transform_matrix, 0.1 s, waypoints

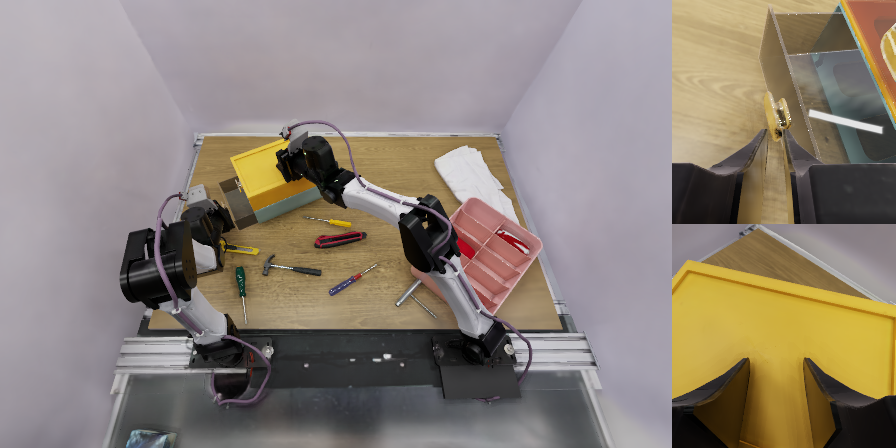R 501 187 163, 70 68 -22, 70 -71 0, 43. L 399 381 48, 94 11 -32, 19 -95 23, 11. Camera -111 44 854, 50 -1 -87, -1 -100 0
right matrix: 0.153 0.700 0.697 0.501 0.152 -0.714 0.684 0.187 0.976 0.002 -0.216 0.163; gripper: 0.043
left matrix: 0.275 0.190 0.942 0.399 0.281 -0.953 0.110 0.381 0.920 0.234 -0.316 0.048; gripper: 0.011

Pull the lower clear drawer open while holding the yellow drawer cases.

right matrix: 0.178 0.700 0.691 0.499 0.182 -0.714 0.676 0.186 0.967 0.005 -0.255 0.153; gripper: 0.044
left matrix: 0.285 0.196 0.938 0.349 0.247 -0.961 0.126 0.465 0.926 0.196 -0.323 0.046
